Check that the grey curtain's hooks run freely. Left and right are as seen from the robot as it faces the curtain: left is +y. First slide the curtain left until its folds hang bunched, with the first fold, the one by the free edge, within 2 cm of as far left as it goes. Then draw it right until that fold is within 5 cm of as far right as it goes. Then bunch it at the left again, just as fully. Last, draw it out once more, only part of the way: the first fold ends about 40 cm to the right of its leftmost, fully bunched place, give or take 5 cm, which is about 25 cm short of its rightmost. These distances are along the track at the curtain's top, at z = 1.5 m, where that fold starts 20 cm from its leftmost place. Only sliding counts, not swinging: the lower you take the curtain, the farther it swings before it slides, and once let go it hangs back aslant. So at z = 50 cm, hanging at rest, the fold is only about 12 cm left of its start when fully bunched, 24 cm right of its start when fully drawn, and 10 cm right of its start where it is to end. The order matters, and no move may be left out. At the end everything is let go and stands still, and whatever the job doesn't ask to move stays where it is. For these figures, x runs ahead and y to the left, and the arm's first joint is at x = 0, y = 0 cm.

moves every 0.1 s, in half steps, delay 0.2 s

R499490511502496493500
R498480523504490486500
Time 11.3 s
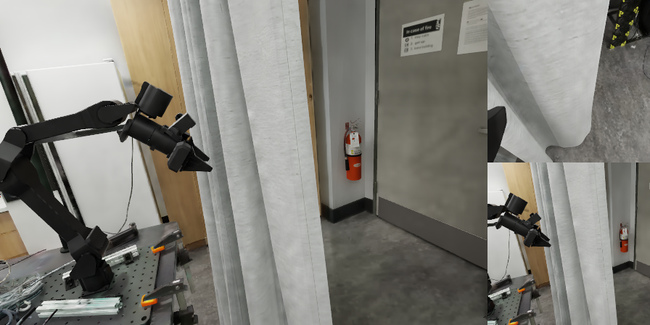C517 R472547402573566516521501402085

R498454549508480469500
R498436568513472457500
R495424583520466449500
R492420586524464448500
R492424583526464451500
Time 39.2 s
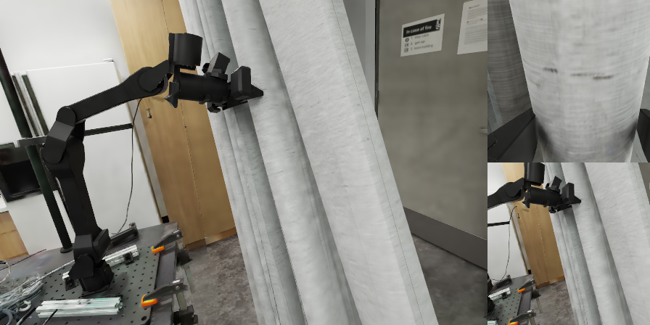C517 R507512417583528549555480419049

R436518607521498490504
R436514610521500490500
R436512610522500492500
R442510605519500494504
R446506599517500496500
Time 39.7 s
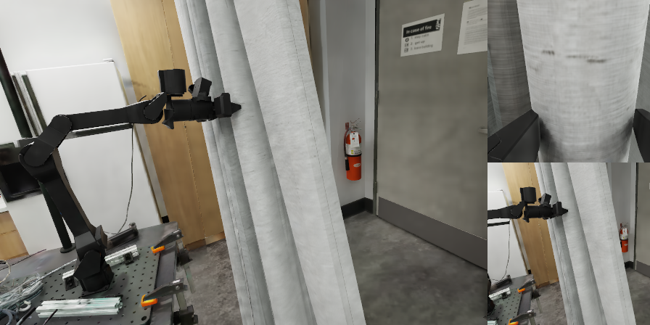C517 R491519447582514556558490419046

R463500571513502497500
R477496546509502498500
R492492515
R500490500
R502490496502502499504
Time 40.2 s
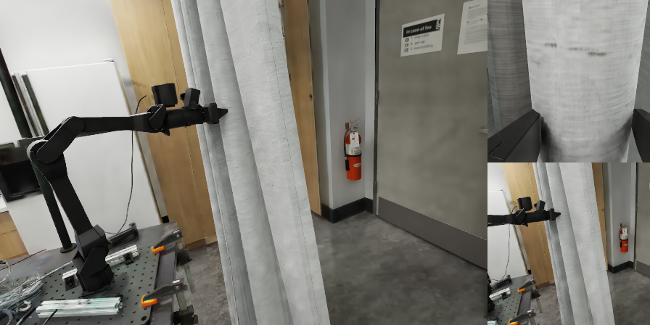C517 R481522468581507558558496419045

R500490494
R500490494
R502490496
R502492496
R500494497
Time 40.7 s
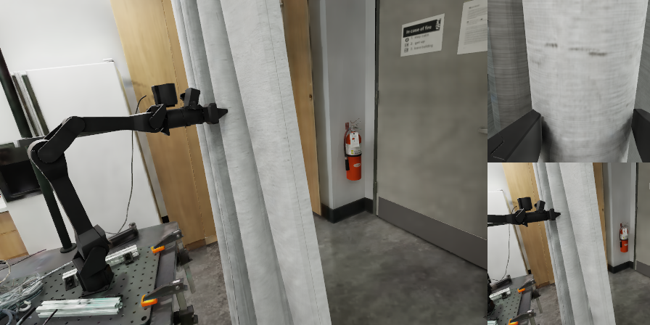C517 R481522468582507557557496418045

R499496498
hold
hold
hold
hold
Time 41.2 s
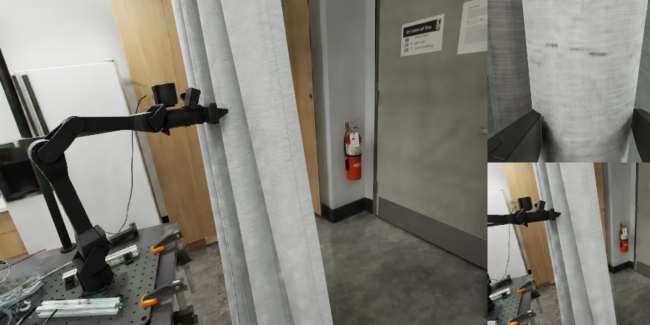C517 R481522467582507557557496418044

R500498500500500500528
R500500500500500500528
R500498500500500500520
R503510503
R501508502
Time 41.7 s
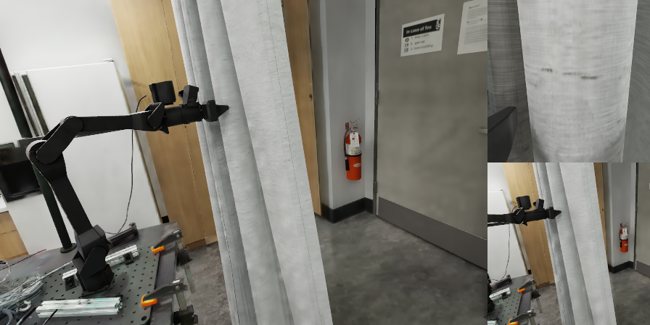C517 R481519467582505556557497418074

R501504502
hold
hold
R508500506
R516500513
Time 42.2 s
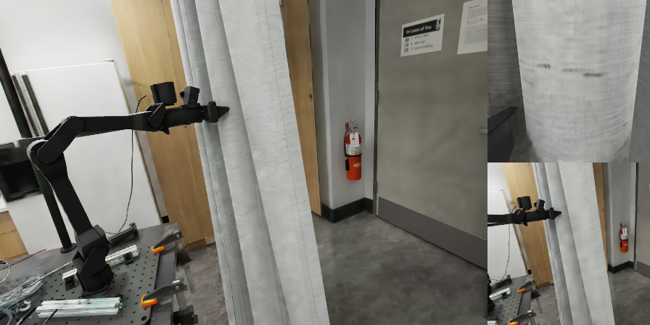C517 R481520467582506556557497418071

R517502517
R519502516
R513500510502500499494
R505500503502500499494
R507496484497500500488
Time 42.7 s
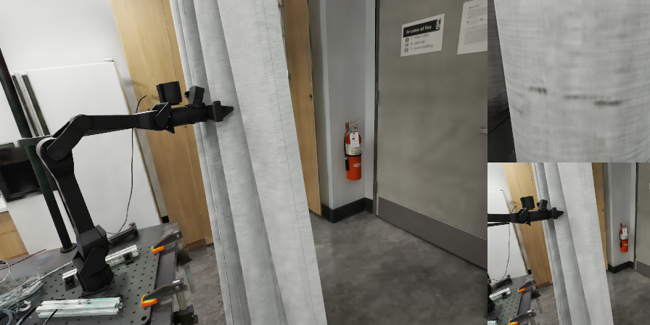C517 R485521470583506556556497417070

R512496468491500502488
R528486428483502502488
R542482395476504500488
R548476377476504500494
R551470372477506498494
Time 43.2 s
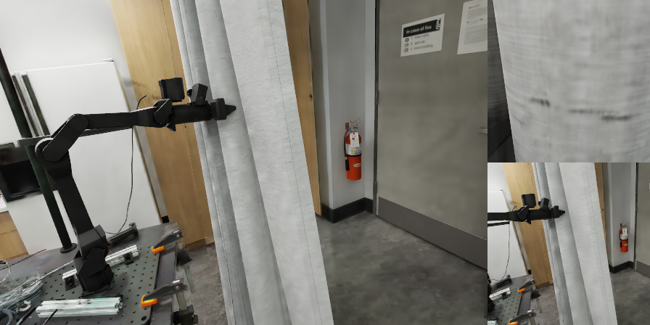C517 R489520461582512556557492418055

R551464372480504496494
R549462373485502495504
R551462372490504495500
R551458375495506494500
R551456375499516490500
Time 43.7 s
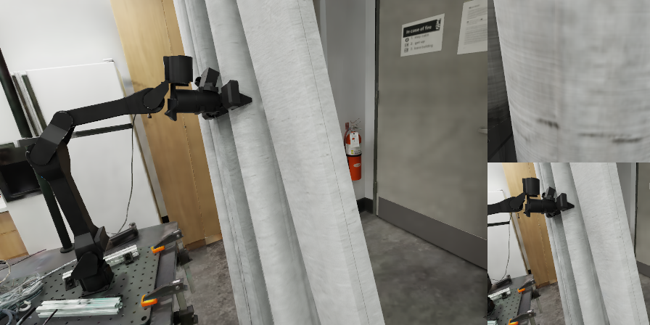C517 R502514428584521550554478419054

R551454372502526487500
R548460380508530485500
R547468383514530483500
R537486408521524485500
R525504437523516490504
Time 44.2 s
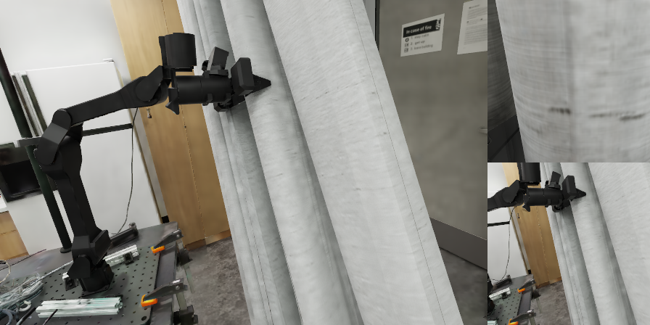C517 R514504399592511539540474412053

R520526456522510495500
R520538456520508496500
R518548463518506500500
R518552469517506504500
R516550476512506505500
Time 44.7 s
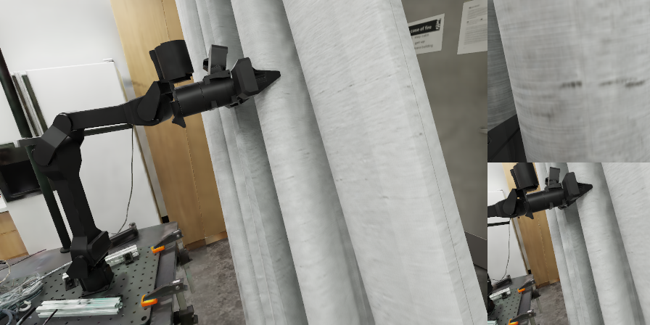C517 R518501387595491530528484405053

R514544480508506506500
R507538496505502509500
R499530511504498507500
R482532544505492506500
R468534570508486506500
